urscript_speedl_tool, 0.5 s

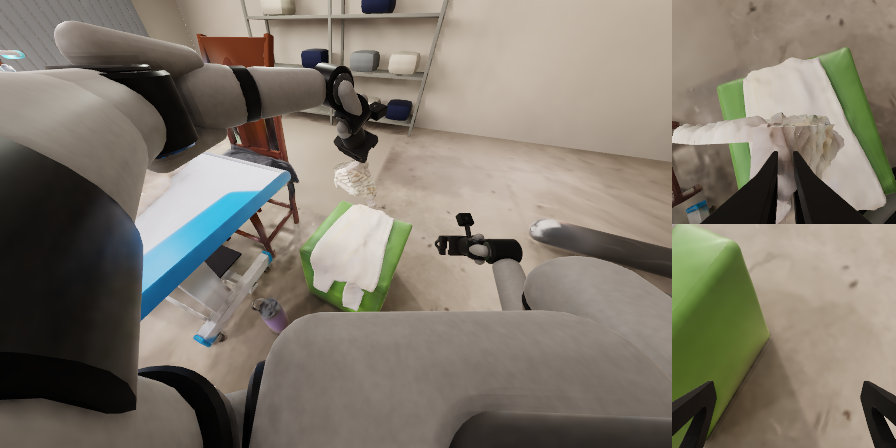R 429 568 439, -1 74 67, 100 1 1, 89. L 79 268 524, 36 81 47, 71 9 -70, 9. Base. Camera 277, 0 72 69, 100 0 0

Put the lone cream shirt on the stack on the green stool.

speedl(in_tool([0.000, 0.000, 0.000, 0.00, 0.00, 0.00]), a=5) # right
rq_move(3) # right
speedl(in_tool([0.038, -0.007, 0.115, 0.06, 0.02, 0.00]), a=5) # left
rq_move(255) # left
set_base([0.000, 0.000, 0.000])
